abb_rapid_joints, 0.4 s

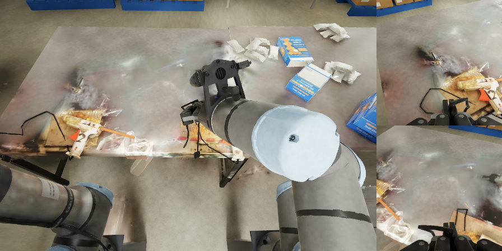R joints -11 -54 -127 -57 52 45, 359 -26 1042, 68 29 -67, 39 -92 0, 4. L joints -7 -99 -80 -111 45 117, 383 744 1051, 67 -34 -66, -45 -89 0, 5. Camera 70 6 1423, 51 -2 -86, -3 -100 1
T_ROB_R: MoveAbsJ [-11.0,-54.5,-127.0,-56.8,51.9,44.6], vmax, fine, tool0;
T_ROB_R: g_MoveTo 4.2;
T_ROB_L: MoveAbsJ [-7.5,-98.9,-79.8,-111.4,45.2,116.9], vmax, fine, tool0;
T_ROB_L: g_MoveTo 4.7;

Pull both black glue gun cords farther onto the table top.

T_ROB_R: MoveAbsJ [-11.1,-54.5,-126.7,-57.1,52.1,44.3], vmax, fine, tool0;
T_ROB_R: g_MoveTo 0.3;
T_ROB_L: MoveAbsJ [-7.6,-98.8,-79.5,-111.5,45.3,116.8], vmax, fine, tool0;
T_ROB_L: g_MoveTo 0.2;
